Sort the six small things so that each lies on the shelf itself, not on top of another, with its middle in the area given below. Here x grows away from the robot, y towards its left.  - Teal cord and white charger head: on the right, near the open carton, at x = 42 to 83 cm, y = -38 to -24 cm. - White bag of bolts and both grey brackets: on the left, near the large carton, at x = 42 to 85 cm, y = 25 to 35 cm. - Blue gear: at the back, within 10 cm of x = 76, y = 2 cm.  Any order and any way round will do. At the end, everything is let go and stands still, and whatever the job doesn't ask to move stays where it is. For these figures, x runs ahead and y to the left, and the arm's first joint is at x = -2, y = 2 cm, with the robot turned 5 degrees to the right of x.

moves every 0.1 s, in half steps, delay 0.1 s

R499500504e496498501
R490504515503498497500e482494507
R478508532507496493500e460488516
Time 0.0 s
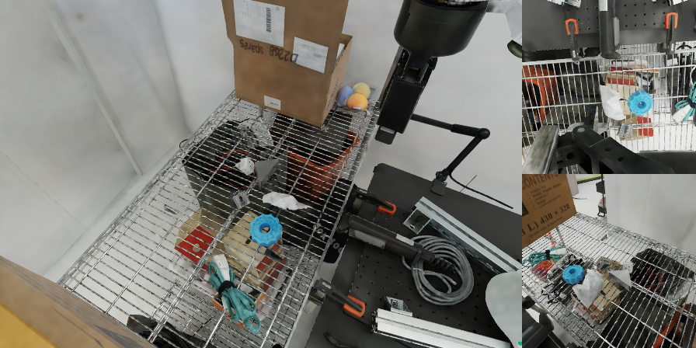C553 R547574327504600497449500414088e646487268

R464514555511494489500e432480527
R445522578514490486500e402476542
R428532598516488482500e373474559
R412548613516484479500e350478579
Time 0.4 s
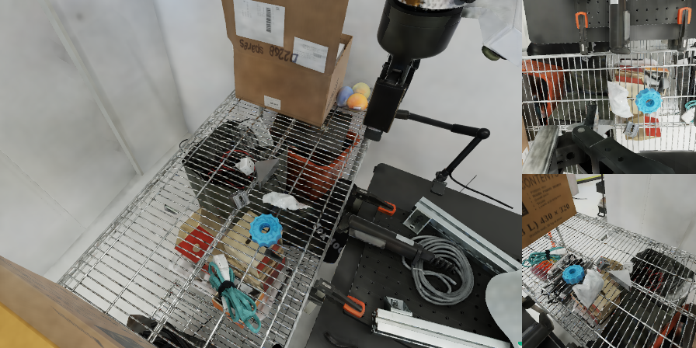C553 R543577334509600504452508413088e638485272

R398564624513480479500e335488600
R384584630512478480500e324502621
R374604631507474482500e323522639
R367624630503472486500e328542653
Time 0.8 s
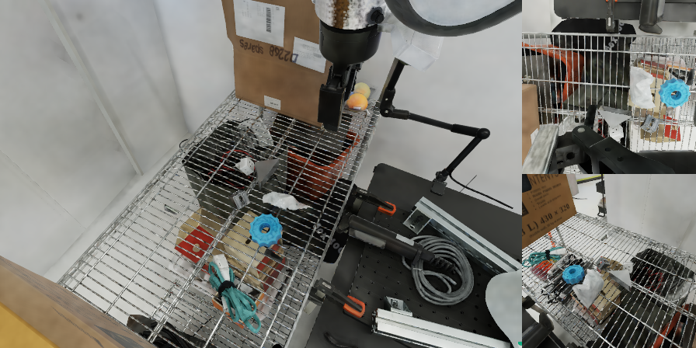C553 R530587349517598513462519409088e618484284

R361640624499472490500e337564665
R361656618494472494500e351586673
R363666608489474500500e370606679
R367672599486476505500e391624678
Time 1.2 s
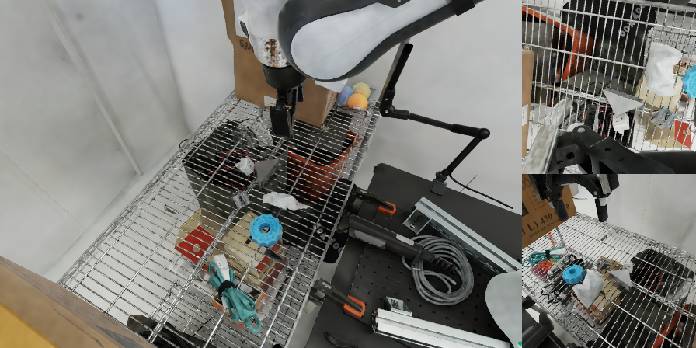C553 R513609365520597515476520405088e597493305

R373672590483478511500e413638671
R383668583483482517500e434646659
R394658575483488520500e454650645
R406646569483492522500e469648628
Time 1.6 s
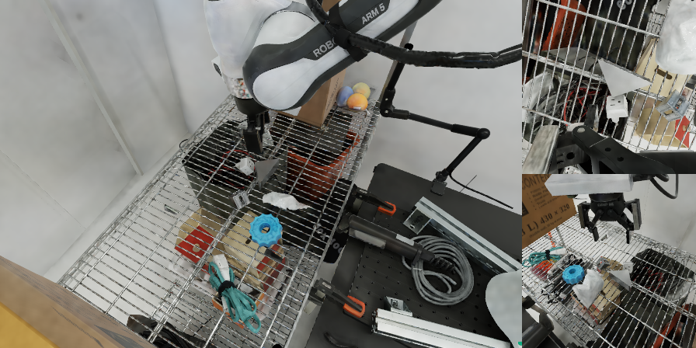C553 R499635375515598510485512402088e586510326

R417630561483494522500e482642610
R429612556486498522500e492630592
R440590550488500520500e499614574
R451568542491500517500e501592555
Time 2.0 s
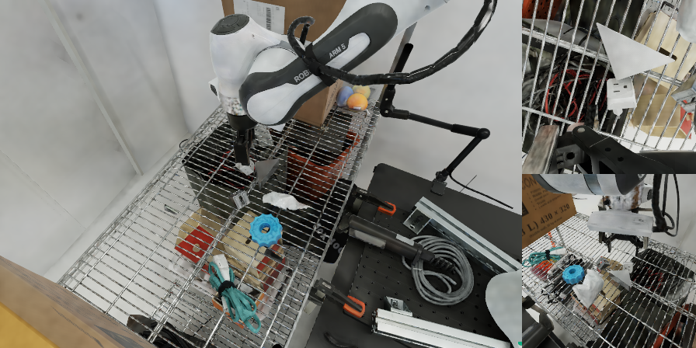C553 R491654381506600502486503401088e583527340

R461542532496500513500e502566537
R470520524498500510500e501540521
R477504517500498506500
R483494514
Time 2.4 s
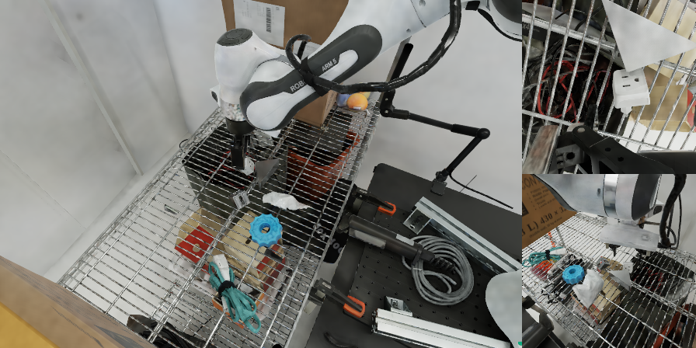C553 R488660384502600499485499401088e584535345

R487492513
R491492511
R494496511
R496498510
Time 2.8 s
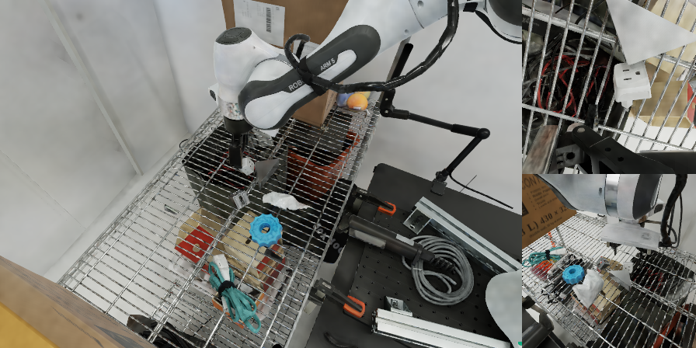C553 R486659384501600500485500401088e583536345

R498500507
hold
hold
hold
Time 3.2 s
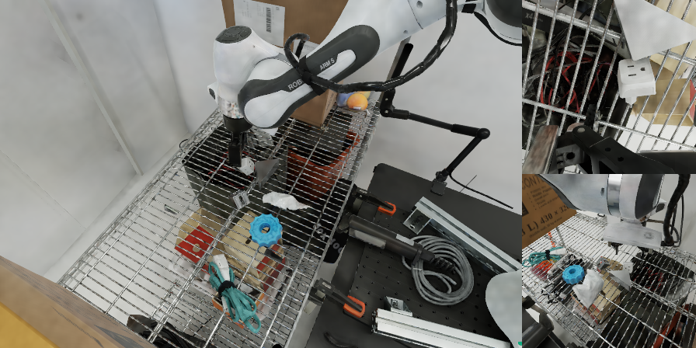C553 R486659386500600500486500401088e583536346

hold
R503498497
R503498497
hold
hold
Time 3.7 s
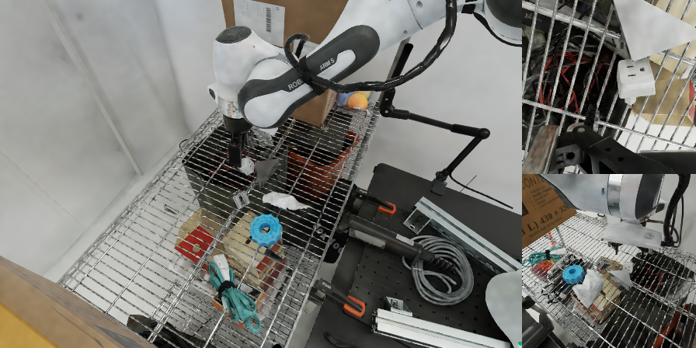C553 R486659385500600500486500401088e584537346

hold
R497518506500488500478
R493538510500476500478
R491562508500480500482
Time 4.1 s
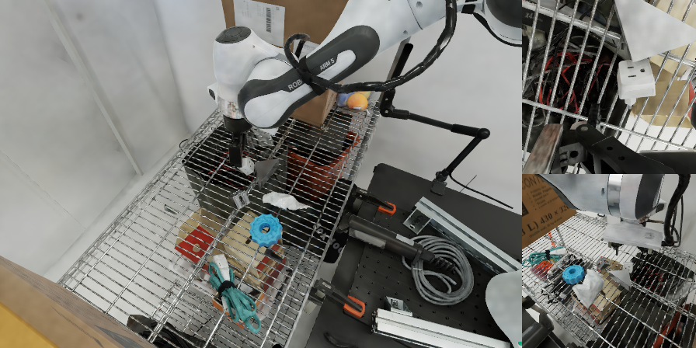C553 R486660386501600500491500400074e583538346

R490582507499488501492
R491580503
R491568503
R489546506
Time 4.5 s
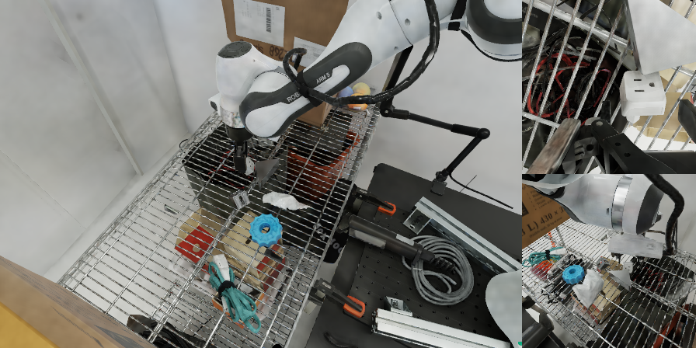C553 R487670385502600497495497400066e583544348

R486526508504498504500
R484512510507498504460
R484506510507498504460
R484504507506498503460
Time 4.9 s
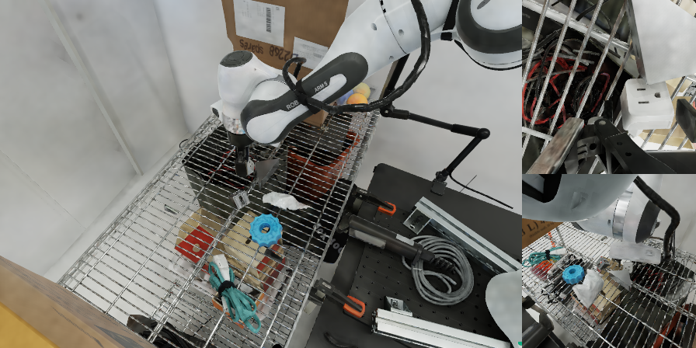C553 R487673385502600497496497400051e582547348

R487504507506500503460
R489504506506500503460
R490504504506500503460
R491502503503500503460
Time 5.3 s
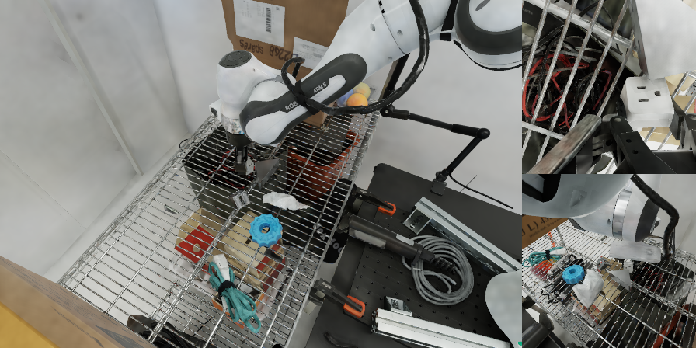C553 R487673386502600499496499400040e581547348

R491502503503500503460
R486492503
R480482503
R475458502
R467434501
R466416502
R467404501
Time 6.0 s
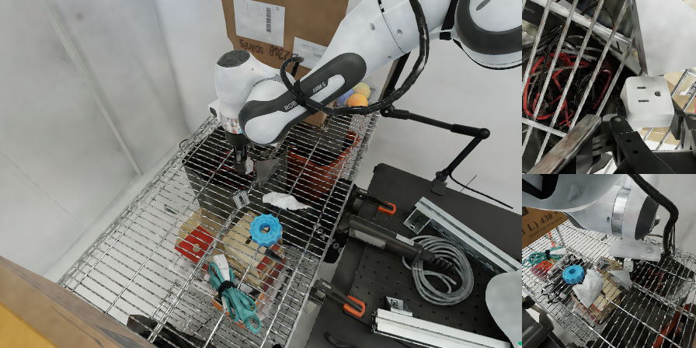C553 R486670386502600499497499400041e581545347

R473418501
R484442498
R503470492
R509488486494502497490
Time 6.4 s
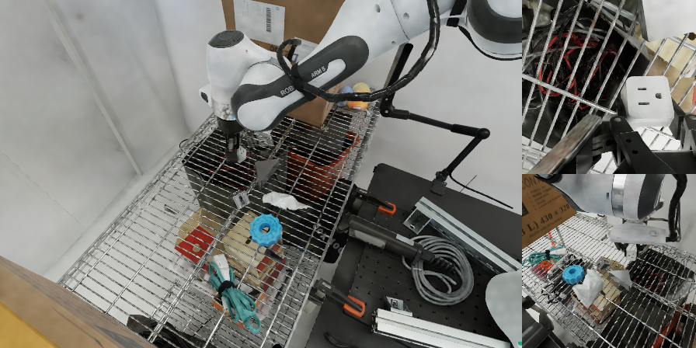C553 R481661388499600502497502400040e581542346

R510494485494502497490
R510494485494502497490
R510494487
R507492490
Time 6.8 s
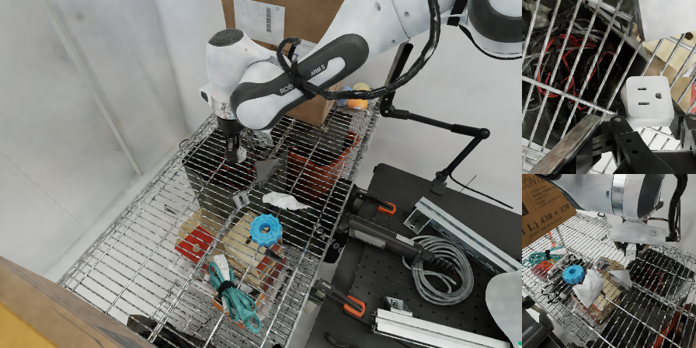C553 R481661387499600500496500400040e581541346

R507492493
R504492496
R504494499
R503498500
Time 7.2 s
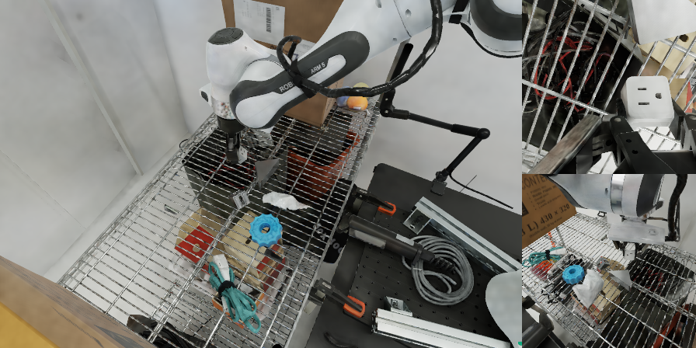C553 R482660386500600500496500400040e581540346

hold
hold
hold
hold
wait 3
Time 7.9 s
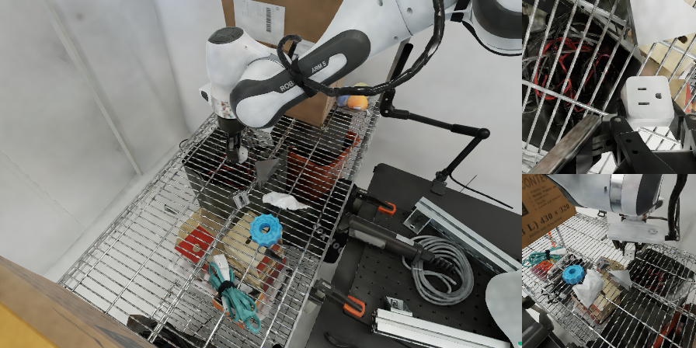C553 R482660386500600500496500400040e581540346

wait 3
R501492518
R504482535
R509480581507490496490
R511480620513480493490
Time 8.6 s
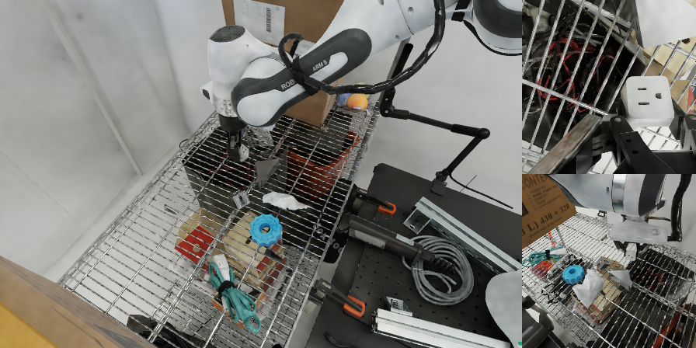C553 R484659389500600500498500400040e582540346

R512486656520470489490
R509500676523464486490
R503526675524466485490
R498550670521470485490
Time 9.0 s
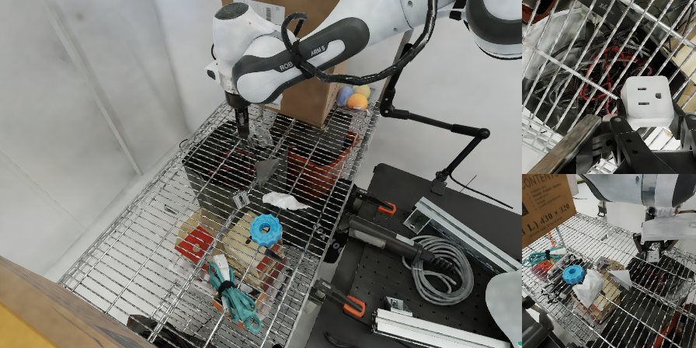C553 R488654412505599510514509401040e581546347

R491570629516480490490
R490584593510490493490
R494580559507496496490
R498568538507500496490
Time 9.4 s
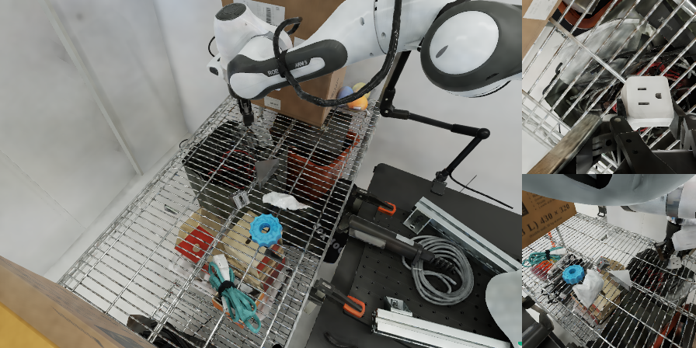C553 R488663426507599514523512403040e576561346

R498546527507502499490
R501526521507502499490
R503512520509502497526
R501508518507502496526
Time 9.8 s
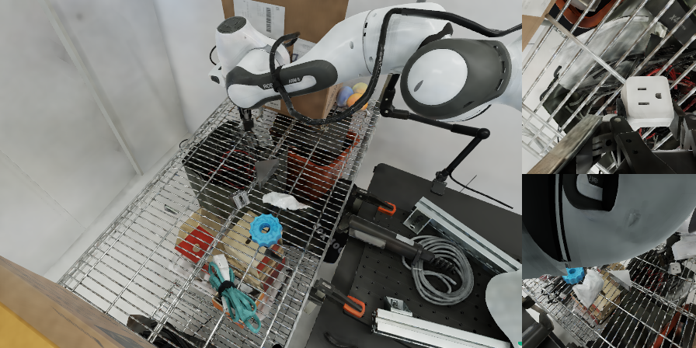C553 R488667427507599514523512403040e573569344

R501510516506500497526
R501512513506500497518e487528487
R503512511506502497508
R504512510
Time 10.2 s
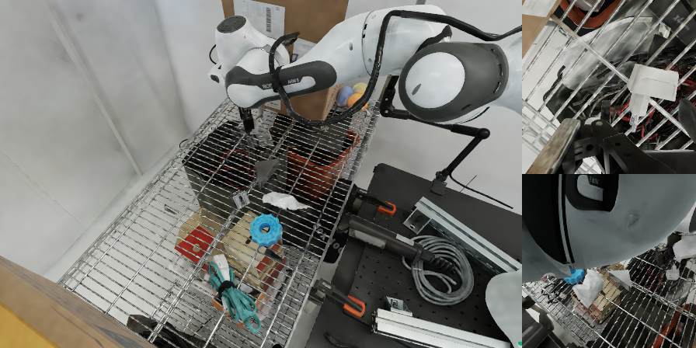C553 R488668428508598516523513404066e573570344

R500506508
R498500507
R500498506
R501496504
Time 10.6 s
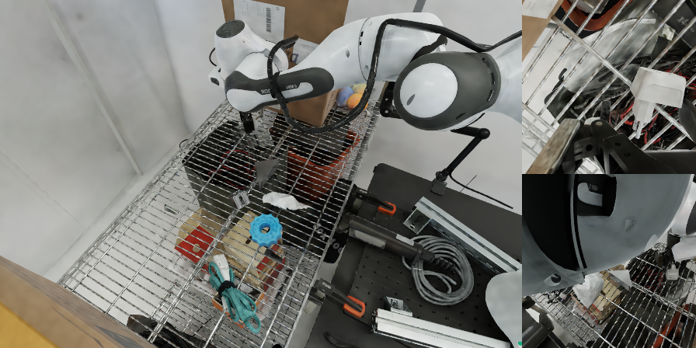C553 R488669429508598517523515404066e572573343

hold
hold
hold
hold
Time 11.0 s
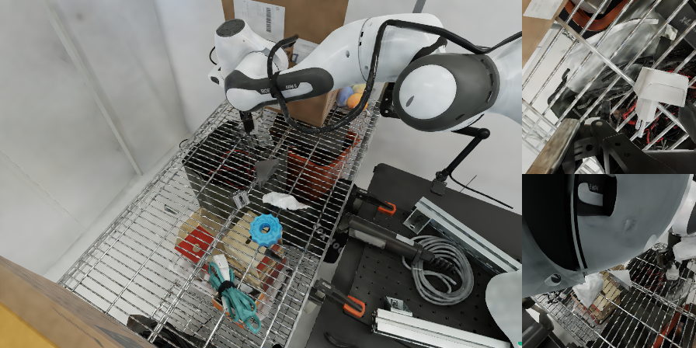C553 R488669430508598517522515404066e572573343

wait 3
R503480489499500499522
R506460480499500499522
R512436444496488499519
R521416413493478498509
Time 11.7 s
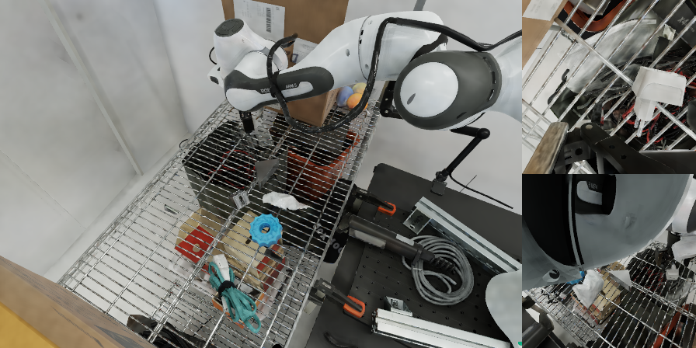C553 R488667428509598518523515404088e573567344

R536422373483450500500
R555438338476428498500
R576478297469408494500
R590522259466396494500
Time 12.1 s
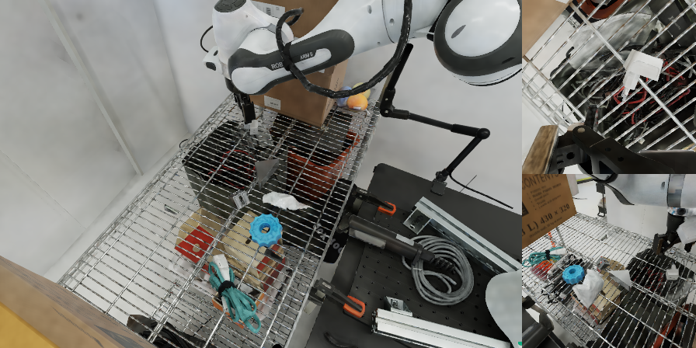C553 R488650421503599515543513411088e581549348

R591552247468398495500
R587556257472406500500
R570542317483436503500
R553522379491462506500
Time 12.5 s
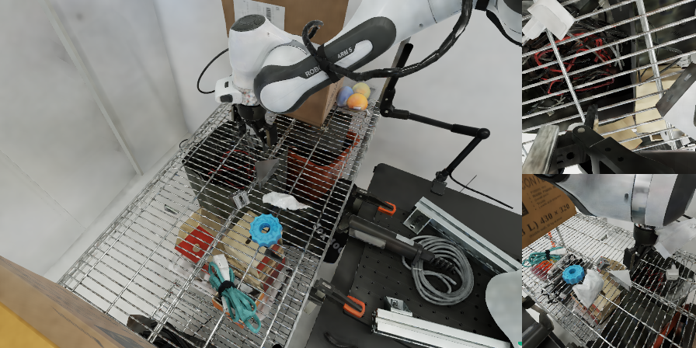C553 R498661390503600501577498436088e592537351

R533500434497480506500
R516486465500486506500
R506480483501490507500
R502478490501492507500
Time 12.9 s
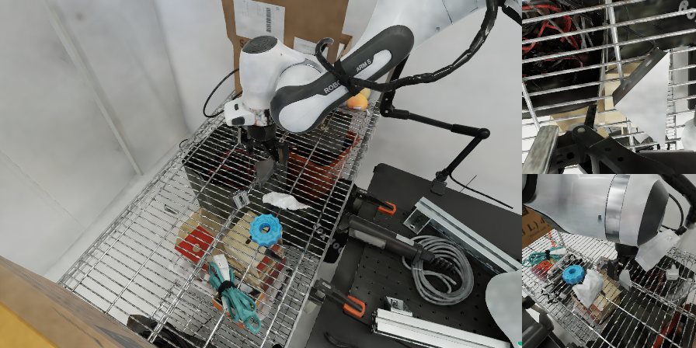C553 R502663383503600499581497441088e595534351

R500480492501492507500
R500482492501492507500
R500484492500494506500
R502488493
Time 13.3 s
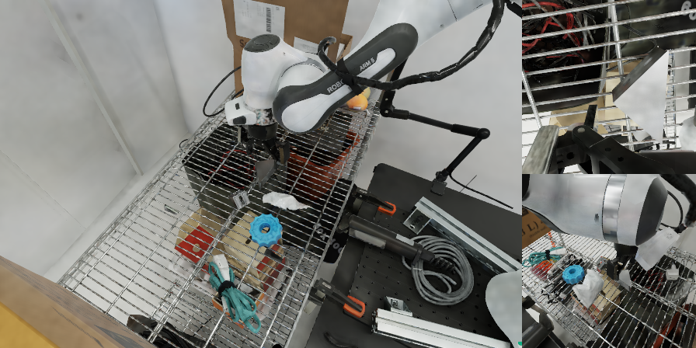C553 R502662382501600500582499443088e596532351

R500492494
R499498496
hold
R497502500
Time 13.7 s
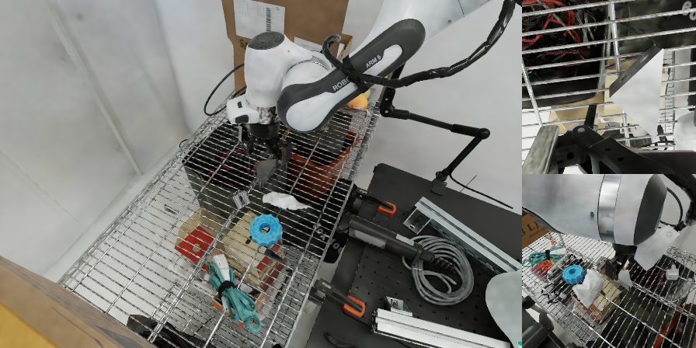C553 R502660381500600500583500444088e597531350

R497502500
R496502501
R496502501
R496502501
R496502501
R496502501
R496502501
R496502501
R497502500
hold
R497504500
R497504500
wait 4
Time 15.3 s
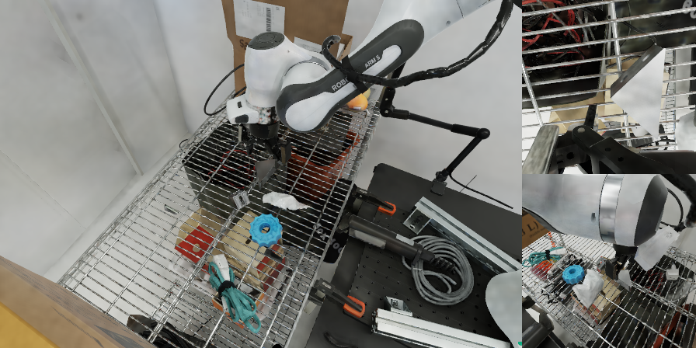C553 R502661382500600500582500443088e597532351

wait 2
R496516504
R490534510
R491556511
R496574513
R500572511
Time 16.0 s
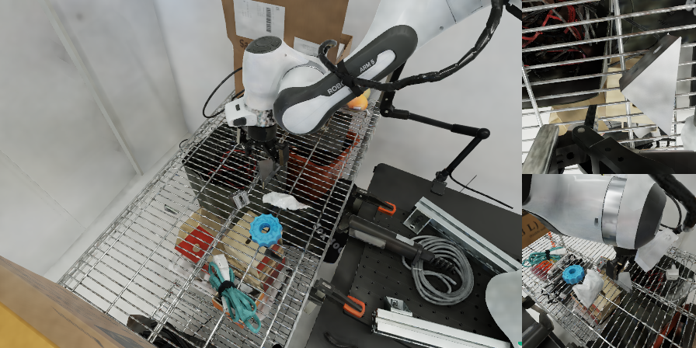C553 R501666381500600498582499443088e596535351

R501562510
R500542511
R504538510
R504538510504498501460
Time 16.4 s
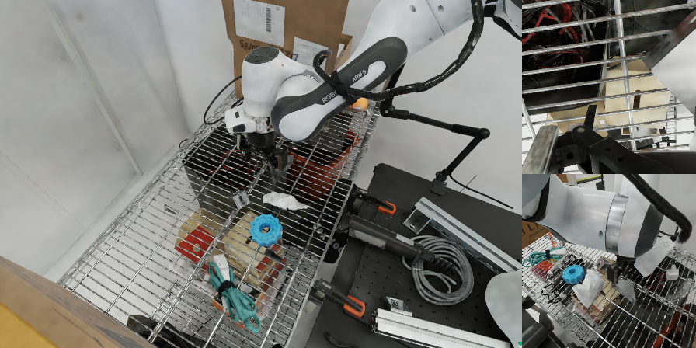C553 R500669382501600498582498443089e594538352

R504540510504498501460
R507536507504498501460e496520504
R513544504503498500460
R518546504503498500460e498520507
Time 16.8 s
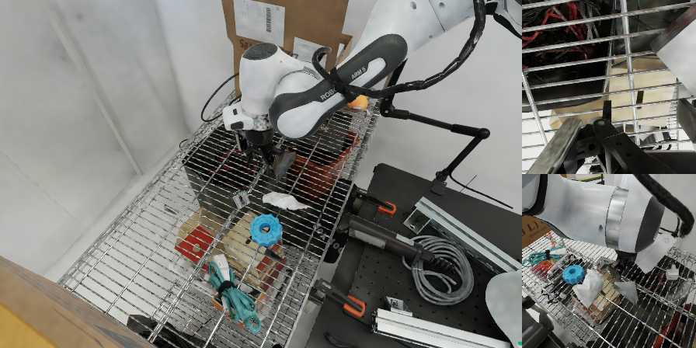C553 R499668382500600498582499443053e594538352

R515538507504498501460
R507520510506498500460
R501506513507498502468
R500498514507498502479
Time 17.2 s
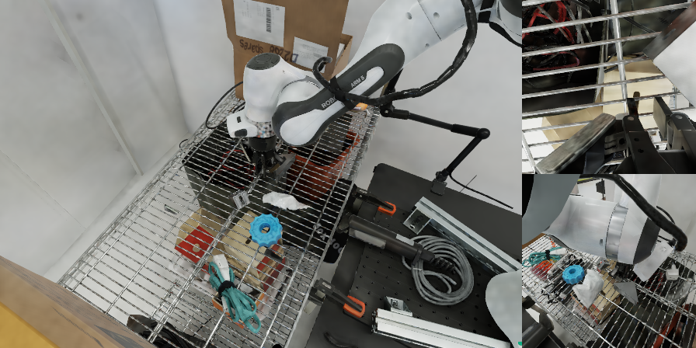C553 R501672381501600497582498443011e594540353

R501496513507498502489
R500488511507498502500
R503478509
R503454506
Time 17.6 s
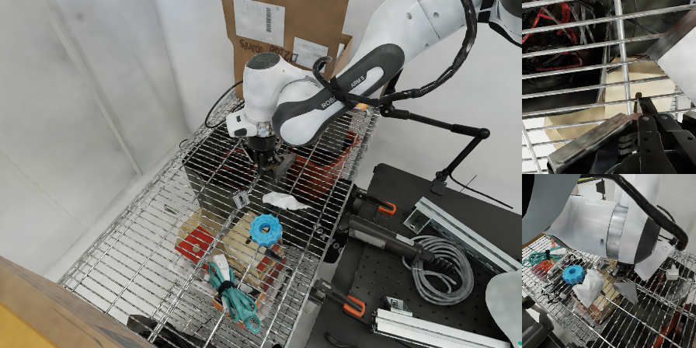C553 R500672382500600498582499443000e594539352

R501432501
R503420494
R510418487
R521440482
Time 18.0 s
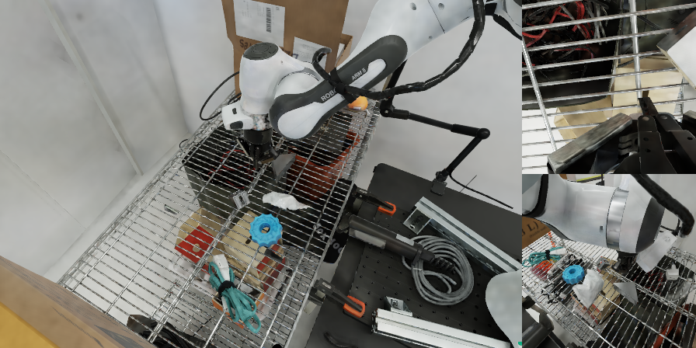C553 R496664383497600500583502444000e594536351

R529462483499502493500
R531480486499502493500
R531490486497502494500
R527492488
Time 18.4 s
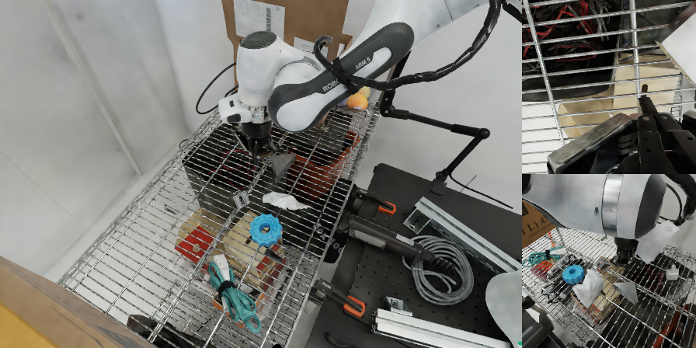C553 R497660382498600501583502445000e595533350

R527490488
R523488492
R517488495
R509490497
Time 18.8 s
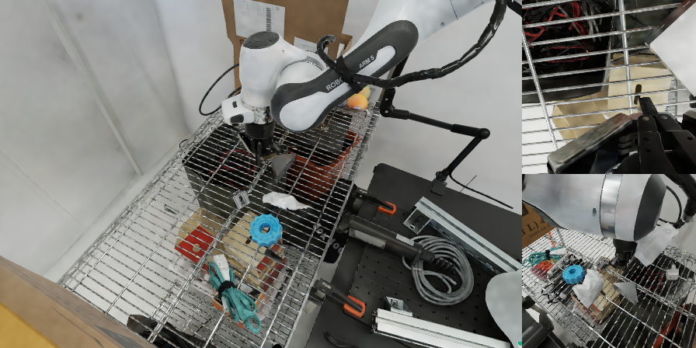C553 R500660381500600499583500444000e596532350

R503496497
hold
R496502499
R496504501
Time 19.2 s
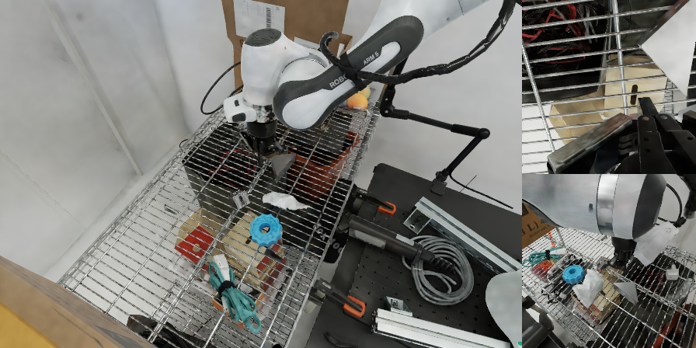C553 R501659381500600500583499444000e597530350

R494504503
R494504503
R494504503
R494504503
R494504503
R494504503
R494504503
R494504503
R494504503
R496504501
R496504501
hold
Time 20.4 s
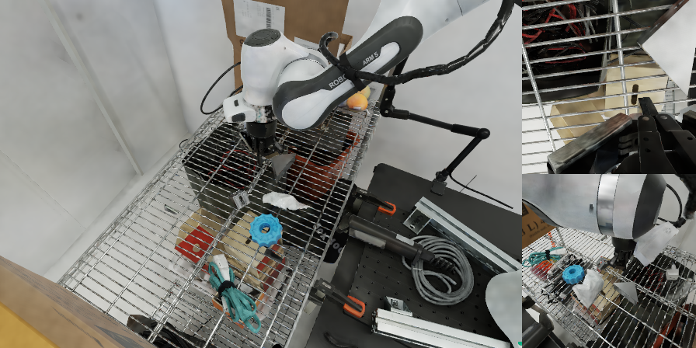C553 R500659381500600499583499444000e596531350

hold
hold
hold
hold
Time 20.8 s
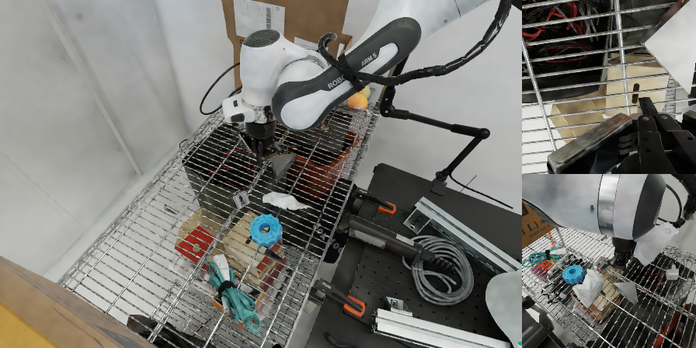C553 R500659381500600499583500444000e596531350

R518500510501500499540
R535500519501502499540
R560502531501502499540
R579500538501502501540
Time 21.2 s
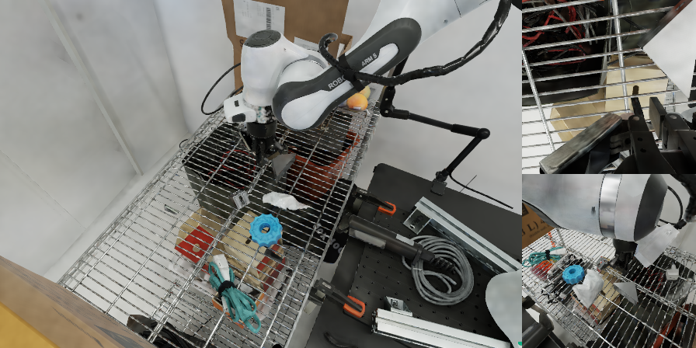C553 R502660383501600499582499443023e598531351

R582498535501500501540
R577494528501498501540
R555490513503496503540
R533488502503494503535
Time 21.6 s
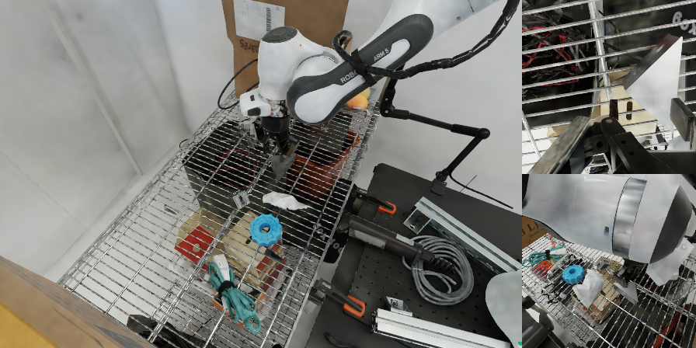C553 R512662389501600498580498440062e602531352

R518486493503494503526
R511486492503494503515
R510486493503494503506
R510488493504494504500
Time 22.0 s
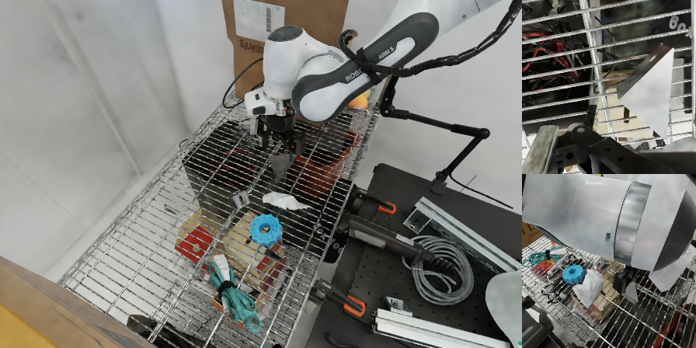C553 R512661388501600498580498440088e604530352

R511488494503494503500
R511492497
R510496499
R504498501
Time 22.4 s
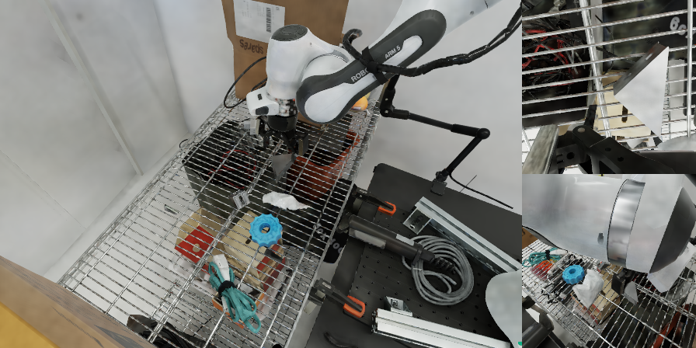C553 R514660388500600500582500442088e605528351

hold
R494502500
R494502500
R494502500
R494502500
R494502500
R496504501
R496504501
R496504501
R496504501
R496504501
R496504501
R496502501
R497502503
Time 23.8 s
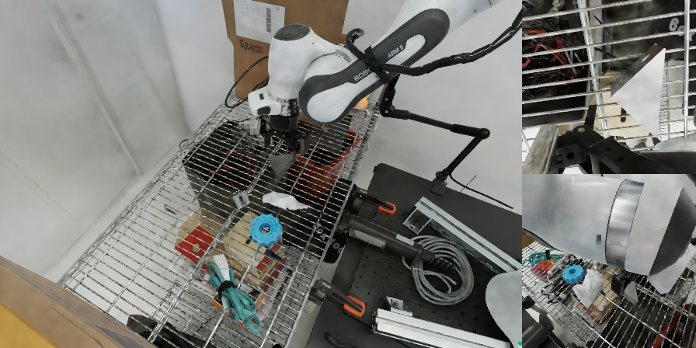C553 R514660388500600499582500443088e605527351

hold
hold
hold
hold
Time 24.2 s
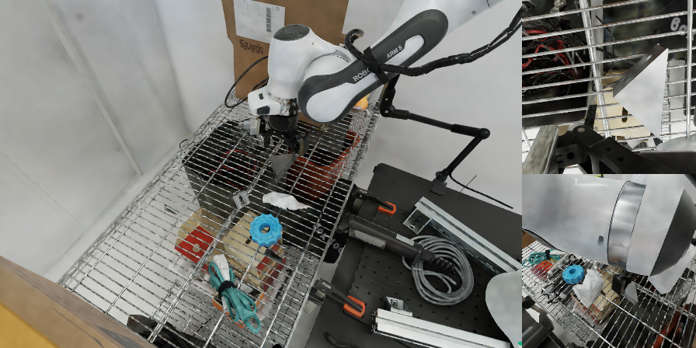C553 R514660388499600499582500443088e605529352

hold
R497518503
R491536506
R491556506
R494574506
R499570504
R500562503
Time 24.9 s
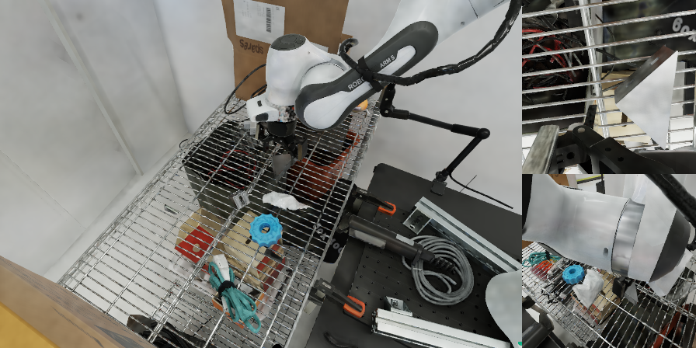C553 R513668388501600499583499444088e603533353

R499540504
R498522507504504501500
R497508508504504501460
R497502508504504501460
